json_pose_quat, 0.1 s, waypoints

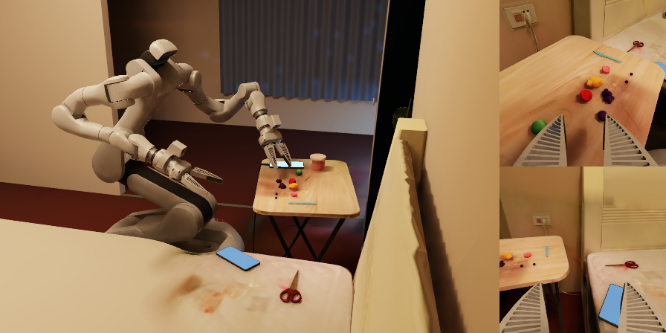R 339 -255 211, 93 0 -36, 1 -100 1, 119. L 491 134 183, 54 -48 -69, -63 -77 4, 61. Camera 1023 -1728 880, -32 88 -34, 94 34 0
{"right": {"position": [0.339, -0.255, 0.211], "rotation": [0.003, 0.825, 0.006, 0.565], "gripper": 0.119}, "left": {"position": [0.491, 0.134, 0.183], "rotation": [0.148, 0.868, -0.304, 0.365], "gripper": 0.061}}

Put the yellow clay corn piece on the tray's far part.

{"left": {"position": [0.536, 0.082, 0.194], "rotation": [0.130, 0.868, -0.320, 0.358], "gripper": 0.062}}
